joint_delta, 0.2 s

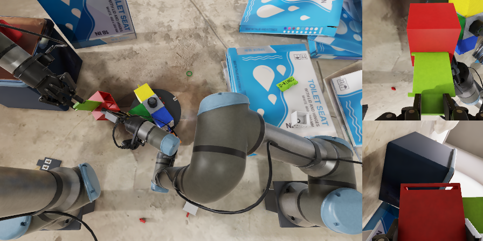R joints -10 -155 -94 61 69 -112, 362 293 247, 49 86 -12, -31 30 90, 73. L joints -63 -91 -115 -104 70 13, 346 366 359, -36 -59 -73, 46 -79 41, 30. Camera 75 7 945, 33 -1 -94, -1 -100 1

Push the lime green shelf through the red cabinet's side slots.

R500500500500500500459 L498498499504499499470
